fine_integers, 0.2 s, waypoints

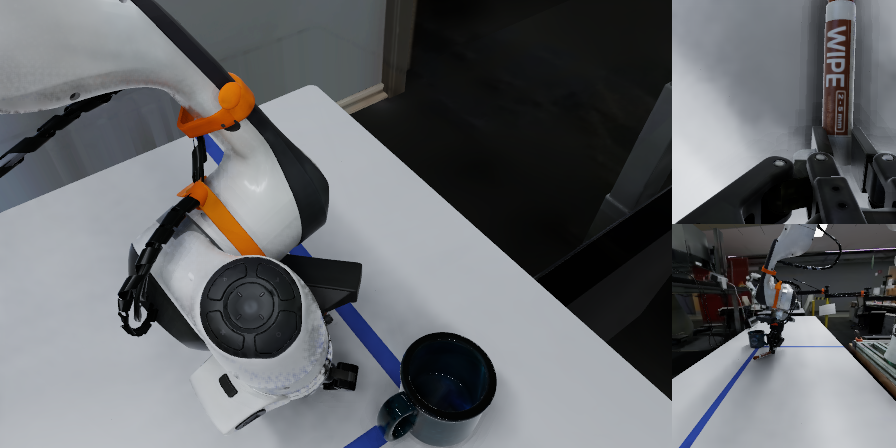R 512 -206 15, 21 22 -95, 72 -69 0, 18. Camera 367 -493 674, 36 54 -76, 83 -56 0
51245,-20628,1475,-27464,-11731,-4320,1755

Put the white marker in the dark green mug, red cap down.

51616,-21145,6019,-27493,-11755,-4263,33
